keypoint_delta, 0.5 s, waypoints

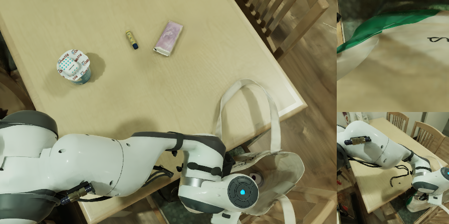R 163 1108 65, 0 100 5, 86 -3 51, 31. Camera 1032, 0 96 29, 100 0 0

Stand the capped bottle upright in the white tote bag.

R496498502526500513472502481
